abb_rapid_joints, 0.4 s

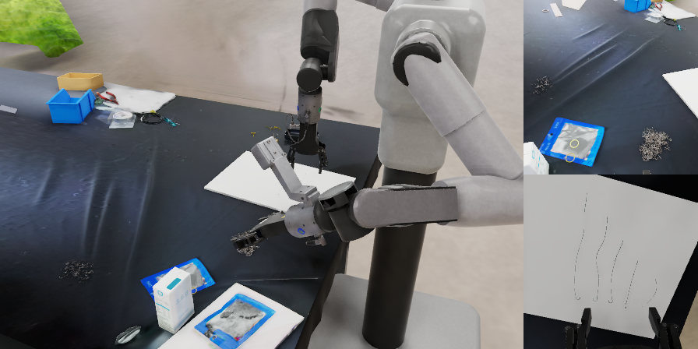R joints 103 3 -121 -107 -80 -59 4, 248 36 94, 1 0 -100, -99 -12 -1, 66. L joints 46 16 -59 -119 -14 26 -69, 251 426 159, 74 -32 -59, -37 -93 3, 70. Camera -46 1151 758, 30 -80 -51, -94 -35 -1
T_ROB_R: MoveAbsJ [103.0,2.5,-121.3,-106.7,-80.3,-58.8,3.7], vmax, fine, tool0;
T_ROB_R: g_MoveTo 65.9;
T_ROB_L: MoveAbsJ [45.8,16.0,-58.6,-119.0,-13.9,25.7,-69.2], vmax, fine, tool0;
T_ROB_L: g_MoveTo 70.4;

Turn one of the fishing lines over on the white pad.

T_ROB_R: MoveAbsJ [94.5,-1.2,-126.3,-103.2,-62.1,-50.5,24.7], vmax, fine, tool0;
T_ROB_R: g_MoveTo 57.8;
